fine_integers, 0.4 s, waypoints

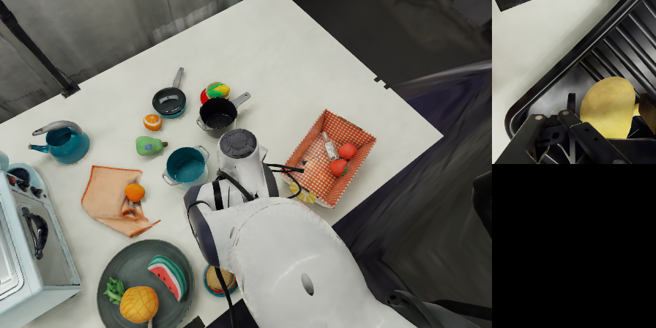R 475 -222 43, 0 0 -100, 49 87 0, 65. Camera 297 -62 858, 27 -28 -92, -71 -71 1
47452,-22238,4267,7891,30406,71,6520

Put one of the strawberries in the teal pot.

46812,-23436,16888,7714,30470,75,6526
